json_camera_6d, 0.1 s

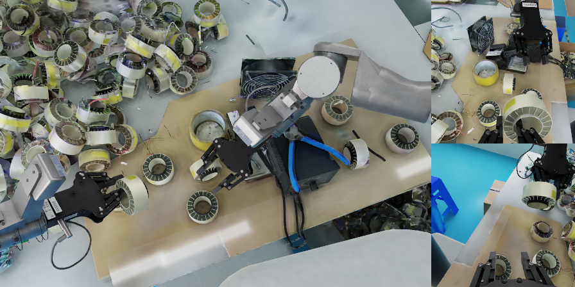R -8 64 694, -69 67 27, -65 -74 18, 37. L -169 75 666, 73 -25 63, 55 77 -32, 17. Camera 832, 0 -37 -93
{"right": {"position": [-0.008, 0.064, 0.694], "rotation": [-0.320, 0.053, -0.946, -0.652, -0.737, 0.179], "gripper": 0.037}, "left": {"position": [-0.169, 0.075, 0.666], "rotation": [0.409, -0.582, -0.703, 0.549, 0.772, -0.320], "gripper": 0.017}}

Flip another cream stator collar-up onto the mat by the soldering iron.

{"right": {"position": [-0.003, 0.041, 0.679], "rotation": [-0.142, -0.218, -0.966, -0.556, -0.789, 0.260], "gripper": 0.037}, "left": {"position": [-0.119, 0.044, 0.670], "rotation": [0.169, -0.474, -0.864, 0.522, 0.787, -0.329], "gripper": 0.000}}
